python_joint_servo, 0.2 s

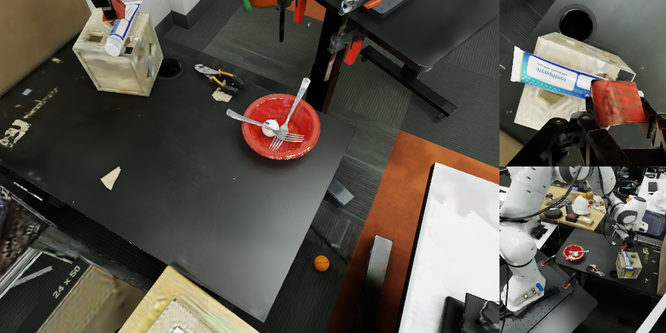R joints -6 38 -15 -107 15 144 -2, 593 -222 230, -1 -1 -100, 49 87 -1, 44. Camera 766 409 653, -30 -35 -89, -76 66 0
arm.servo_j([-0.103, 0.659, -0.264, -1.866, 0.257, 2.505, -0.027])
arm.gripper.move(0.044)

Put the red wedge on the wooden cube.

arm.servo_j([-0.170, 0.675, -0.262, -1.792, 0.267, 2.453, -0.091])
arm.gripper.move(0.004)
